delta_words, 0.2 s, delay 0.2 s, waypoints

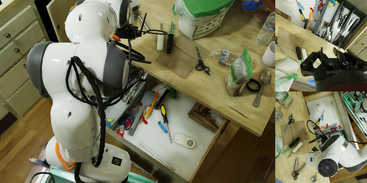R -61 926 802, 7 100 6, -99 6 14, 49. Camera 1032, 0 86 51, 100 0 0

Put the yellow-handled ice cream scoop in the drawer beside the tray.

R left 64 down 24 away 104 tipnear 3 ccw 7 tipleft 3 close 8
